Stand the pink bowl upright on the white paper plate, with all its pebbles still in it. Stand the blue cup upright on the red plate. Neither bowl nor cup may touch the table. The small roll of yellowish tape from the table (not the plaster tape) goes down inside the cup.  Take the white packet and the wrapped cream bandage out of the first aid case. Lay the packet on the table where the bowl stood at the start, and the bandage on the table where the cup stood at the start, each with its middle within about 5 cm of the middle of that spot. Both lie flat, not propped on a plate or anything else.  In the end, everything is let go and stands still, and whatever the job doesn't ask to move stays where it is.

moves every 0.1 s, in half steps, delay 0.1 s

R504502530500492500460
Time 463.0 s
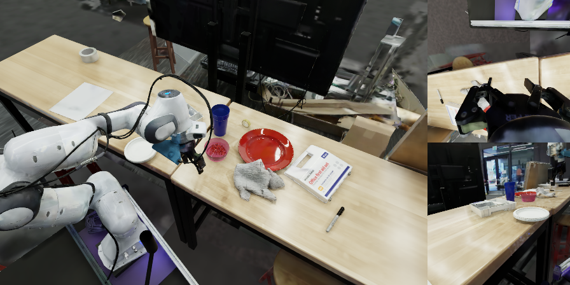C549 R482714397517597484431523568088e379636332

R507504559500484500460
R510506587500476500460
R510504578499478503460
R513502585499476503469
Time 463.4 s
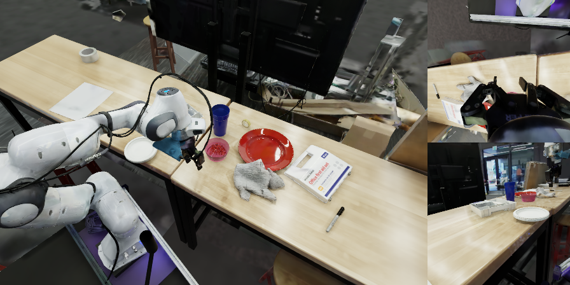C549 R482715404519597485427524564059e382634333

R516500590500476504479
R517500601500472504489
R513500583500478504500
R514502587500476504500
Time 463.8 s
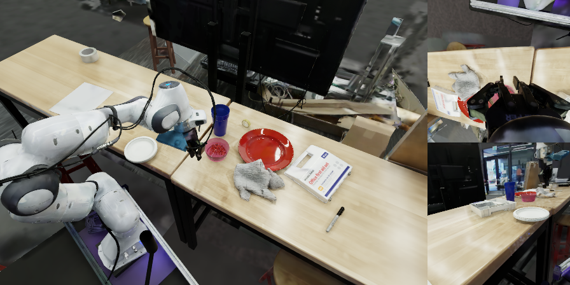C549 R484716415520597487420524555033e389630338

R515502593500476504500
R516500599500474504500
R512500586500478504500
R512500577500480504500
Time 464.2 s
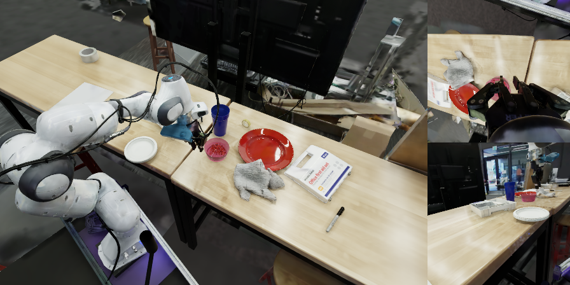C549 R485717426521597488414524545033e396627343

R512500568502482504500
R511498562502482504500
R508498556501484502500
R506496548501486502500
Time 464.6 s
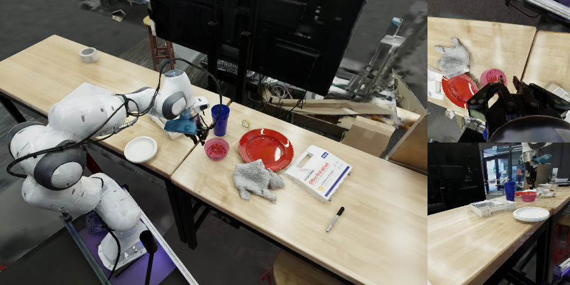C549 R487718435521597490411524538033e401625349

R505496542501490502500
R505496538501490502500
R506496535501492502500
R505496533501490502500
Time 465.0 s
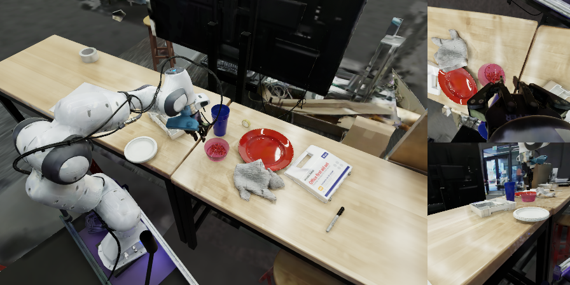C549 R487718439522597490409524534033e404625352

R505496533501490502500
R504496527501492502500
R504494521
R504494516
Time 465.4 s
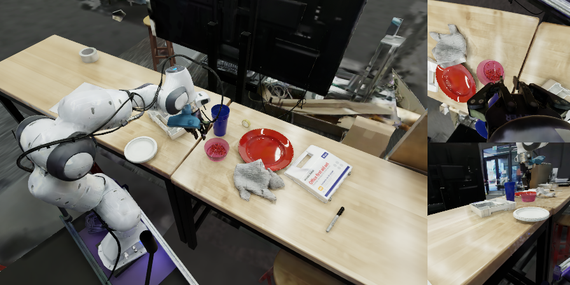C549 R487718442522597491408523531033e405624353

R504494513
R504494512
R504494512
R501496511
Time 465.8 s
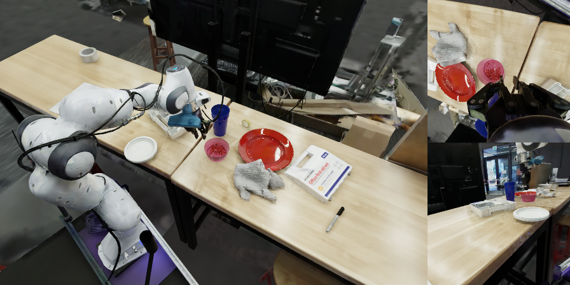C549 R488718443522597491408523531033e406624354

R499498507
R500500504
hold
hold
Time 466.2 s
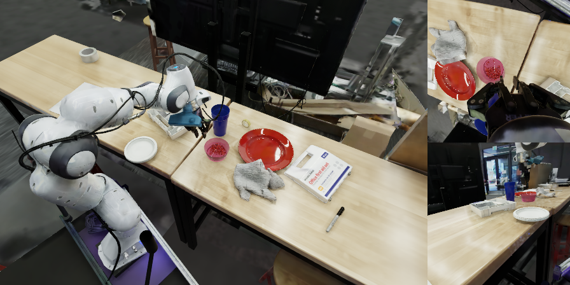C549 R488718444521597492407523530033e406624354

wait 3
R509526496
R515548495
R521564492
R521568489
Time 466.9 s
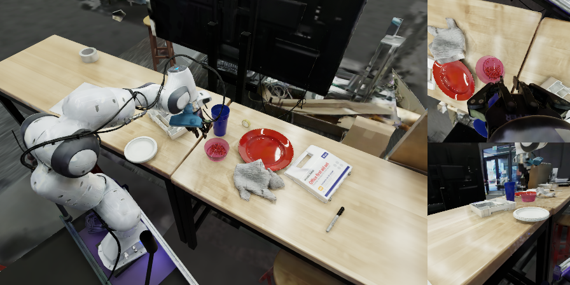C549 R489720445521597492407522530033e407624356

R519560488
R516548487
R515536486
R513528487
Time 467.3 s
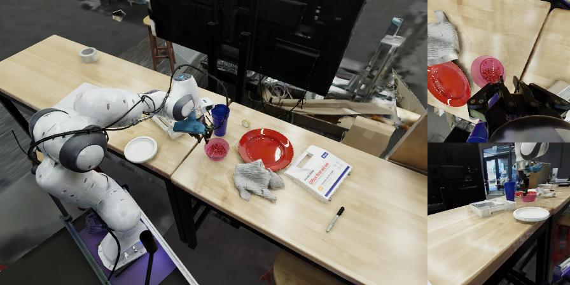C549 R490729445519598492407521530033e411624359

R513524485
R513522485
R513524485
R513524485
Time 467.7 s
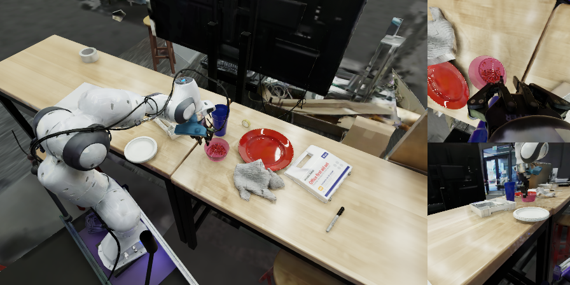C549 R491732445519598493407520530033e412624361

R510518484
R508512485
R506506486
R507504487
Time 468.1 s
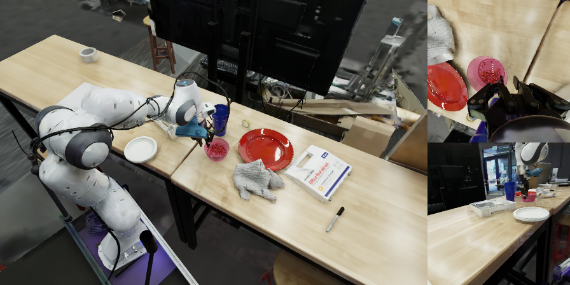C549 R492734444519598493407520530033e413624362

R507504487
R505504488
R502502490
R499500494
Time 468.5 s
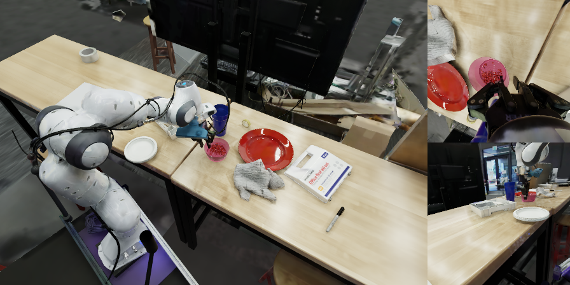C549 R493735443521598492407522529033e413624361

R498498496
R497496499
R497494499
R497494499
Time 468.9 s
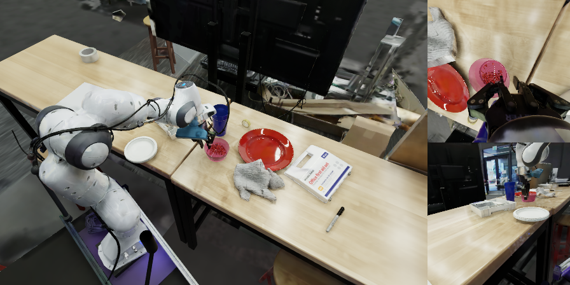C549 R493736443521597492407523530033e413624361

R497496499
hold
hold
hold
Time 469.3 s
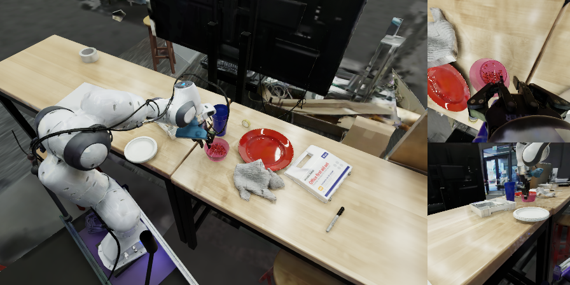C549 R493735443521597492407523530033e413624361

hold
hold
R498500501500500500466
R498500501500500500466
R498500501500500500469
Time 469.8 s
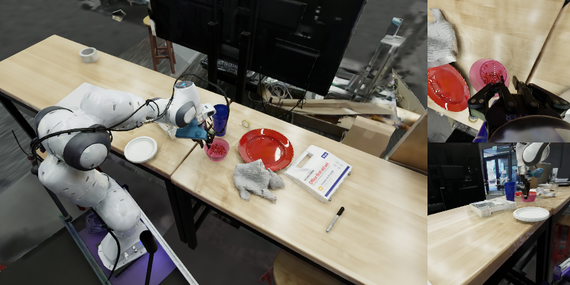C549 R493735443521597492407523530025e412624361

R498500501500500500479
R498500501500500500489
hold
hold
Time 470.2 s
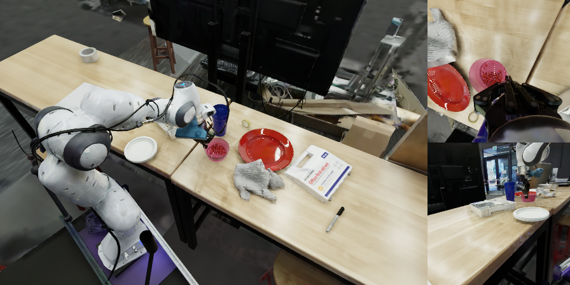C549 R493735443521597492407523530003e412624360

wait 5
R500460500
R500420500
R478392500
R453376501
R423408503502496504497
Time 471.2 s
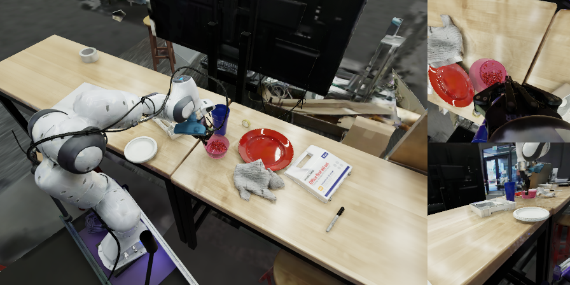C549 R492726442523597491408524531003e409624357

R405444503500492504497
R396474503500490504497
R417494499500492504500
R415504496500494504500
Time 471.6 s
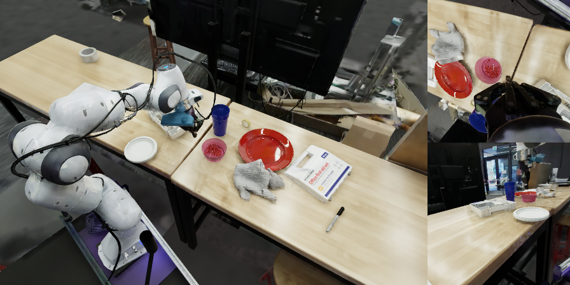C549 R480716444524597493407525527000e402625349

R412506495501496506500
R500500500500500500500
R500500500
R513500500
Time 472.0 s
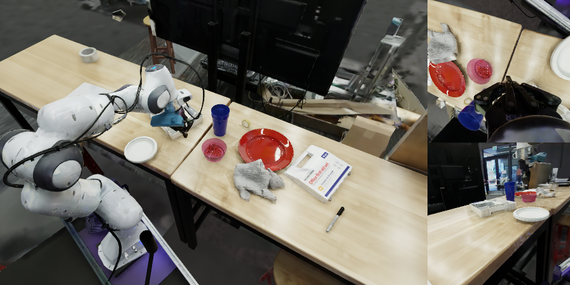C549 R471716443524597493407525525000e399626345

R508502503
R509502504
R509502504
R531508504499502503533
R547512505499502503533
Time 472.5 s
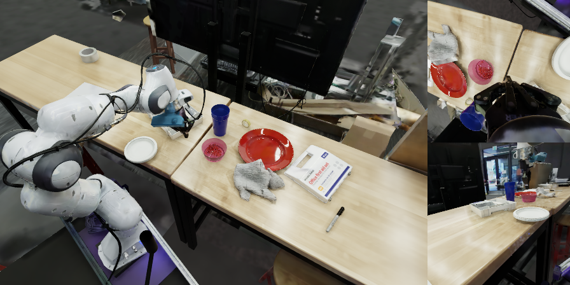C549 R472716443524597493407525526001e399626346

R558514509500502504531
R548512512500500504521
R547510512498498505512
R542508512
